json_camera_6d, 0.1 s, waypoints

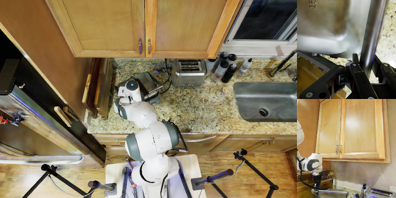R -123 17 1397, -9 28 96, 58 80 -18, 22. Camera 1438, 0 -47 -88
{"arm": {"position": [-0.123, 0.017, 1.397], "rotation": [0.812, -0.534, 0.237, 0.576, 0.798, -0.178], "gripper": 0.022}}

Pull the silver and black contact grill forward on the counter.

{"arm": {"position": [-0.115, 0.024, 1.403], "rotation": [0.857, -0.479, 0.192, 0.510, 0.843, -0.173], "gripper": 0.000}}
